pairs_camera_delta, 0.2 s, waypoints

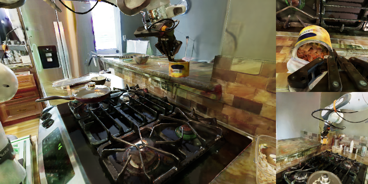R 146 -136 650, 33 79 51, -61 -23 76, 4. Camera 384, -2 -93 -36

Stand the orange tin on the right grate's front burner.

position x=-59 y=+64 z=-42 rotation rx=+1.4 ry=-0.5 rz=+2.5 grip=-4
